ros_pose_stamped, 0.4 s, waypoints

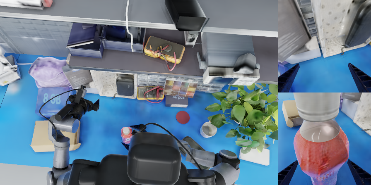R 258 98 97, 31 85 -42, 94 -34 0, 103. L 437 324 192, 79 -19 -59, -27 -96 -4, 103. Camera -11 15 1320, 40 3 -91, 8 -100 1
right_pose: {position: {x: 0.2578, y: 0.0983, z: 0.0971}, orientation: {x: -0.690, y: -0.481, z: -0.443, w: 0.310}}
right_gripper: {position: 0.1034}
left_pose: {position: {x: 0.4372, y: 0.3244, z: 0.1922}, orientation: {x: 0.881, y: -0.130, z: 0.452, w: 0.042}}
left_gripper: {position: 0.1034}

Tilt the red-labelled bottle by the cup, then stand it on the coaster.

right_pose: {position: {x: 0.2608, y: 0.1058, z: 0.0936}, orientation: {x: -0.691, y: -0.481, z: -0.443, w: 0.309}}
